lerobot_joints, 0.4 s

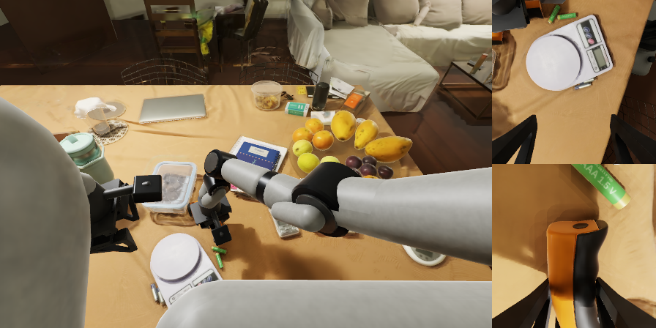R joints -25 -31 -35 -33 -133 -61 -43, 449 157 22, 7 -2 -100, -40 91 -4, 37. L joints -62 107 -82 -138 17 22 -45, 290 275 256, 6 -26 -96, -97 -25 1, 63. Torso joints 685. Base. Camera 63 59 669, 70 1 -71, 1 -100 0
{"right_j1.pos": -25.4, "right_j2.pos": -30.6, "right_j3.pos": -35.2, "right_j4.pos": -32.8, "right_j5.pos": -133.5, "right_j6.pos": -60.7, "right_j7.pos": -42.6, "right_grip.pos": 41, "left_j1.pos": -61.9, "left_j2.pos": 107.1, "left_j3.pos": -82.2, "left_j4.pos": -137.7, "left_j5.pos": 16.8, "left_j6.pos": 21.5, "left_j7.pos": -45.0, "left_grip.pos": 70, "t1.pos": 685.1, "forward.pos": 0.0, "left.pos": 0.0, "turn_left.pos": 0.0}

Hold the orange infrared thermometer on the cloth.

{"right_j1.pos": -26.8, "right_j2.pos": -28.8, "right_j3.pos": -37.4, "right_j4.pos": -33.7, "right_j5.pos": -128.9, "right_j6.pos": -61.3, "right_j7.pos": -42.7, "right_grip.pos": 25, "left_j1.pos": -61.9, "left_j2.pos": 107.1, "left_j3.pos": -82.2, "left_j4.pos": -137.7, "left_j5.pos": 16.8, "left_j6.pos": 21.5, "left_j7.pos": -45.0, "left_grip.pos": 69, "t1.pos": 685.1, "forward.pos": 0.0, "left.pos": 0.0, "turn_left.pos": 0.0}
